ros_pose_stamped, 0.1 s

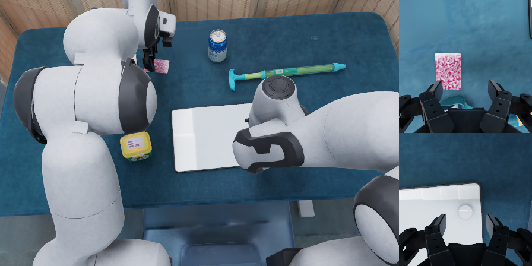R 351 -102 90, 0 0 -100, -100 -1 0, 58. L 658 219 95, 1 0 -100, -100 7 -1, 66. Camera -36 58 1054, 41 1 -91, -1 -100 -1
right_pose: {position: {x: 0.3513, y: -0.1017, z: 0.0898}, orientation: {x: -0.709, y: 0.705, z: 0.001, w: 0.001}}
right_gripper: {position: 0.0578}
left_pose: {position: {x: 0.6579, y: 0.2192, z: 0.0952}, orientation: {x: -0.680, y: 0.733, z: -0.003, w: 0.004}}
left_gripper: {position: 0.0658}

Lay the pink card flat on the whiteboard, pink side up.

right_pose: {position: {x: 0.3511, y: -0.0950, z: 0.0709}, orientation: {x: -0.709, y: 0.706, z: 0.001, w: 0.000}}
right_gripper: {position: 0.0580}
left_pose: {position: {x: 0.6810, y: 0.2184, z: 0.0712}, orientation: {x: -0.677, y: 0.736, z: 0.000, w: 0.001}}
left_gripper: {position: 0.0660}
